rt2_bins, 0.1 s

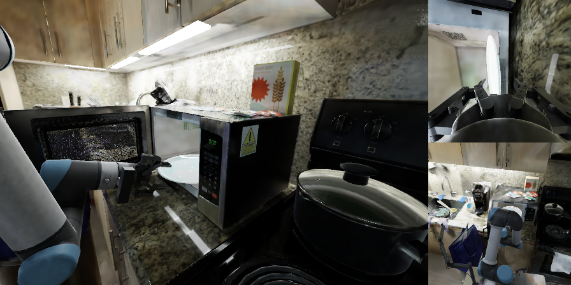R 631 20 66, 95 -11 -28, -28 3 -96, 66. Camera 353 -462 337, 71 66 -26, 69 -73 4

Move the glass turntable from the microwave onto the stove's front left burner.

0 128 128 128 128 128 127 58
